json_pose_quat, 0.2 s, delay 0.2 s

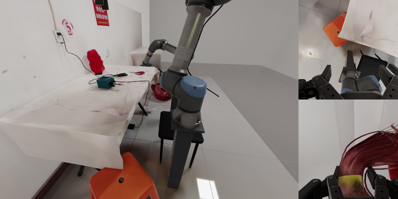R 216 -1006 504, -92 -28 -27, 30 -5 -95, 53. L 334 512 1215, 0 0 -100, 31 -95 0, 86. Camera 121 932 1159, 14 -84 -52, -99 -16 0
{"right": {"position": [0.216, -1.006, 0.504], "rotation": [0.325, -0.517, -0.608, 0.507], "gripper": 0.053}, "left": {"position": [0.334, 0.512, 1.215], "rotation": [0.001, -0.987, -0.159, 0.001], "gripper": 0.086}}

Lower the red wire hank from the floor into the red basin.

{"right": {"position": [0.216, -1.001, 0.499], "rotation": [0.327, -0.518, -0.608, 0.505], "gripper": 0.016}, "left": {"gripper": 0.087}}
